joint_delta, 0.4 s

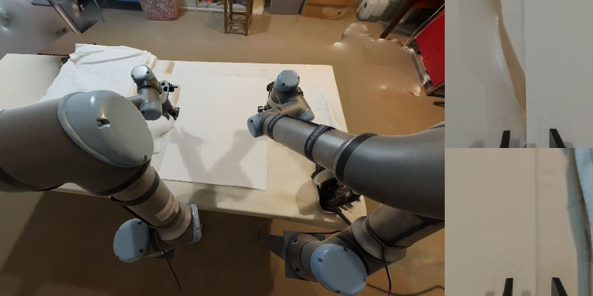R joints -61 -113 -109 -38 84 30, 606 -148 51, 21 0 -98, -3 -100 0, 36. L joints -69 -108 -114 -44 88 23, 561 368 52, 9 0 -100, -3 -100 0, 37. Camera 78 3 769, 41 9 -91, 11 -99 -5

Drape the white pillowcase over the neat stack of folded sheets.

R500496500503500500499 L500497498503500500499
